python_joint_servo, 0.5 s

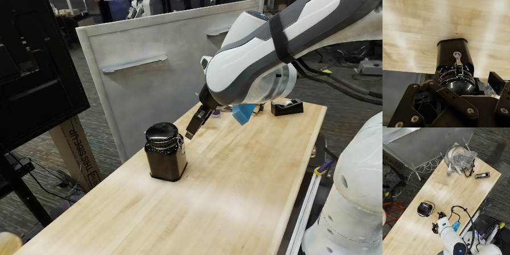R joints -14 -37 14 -167 33 157 -36, 419 -18 212, 45 7 -89, -12 99 1, 83. Camera 112 421 599, 48 -66 -58, -83 -55 -6
arm.servo_j([-0.249, -0.638, 0.253, -2.920, 0.575, 2.734, -0.631])
arm.gripper.move(0.083)

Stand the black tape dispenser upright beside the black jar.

arm.servo_j([-0.291, -0.665, 0.282, -2.928, 0.519, 2.687, -0.577])
arm.gripper.move(0.082)
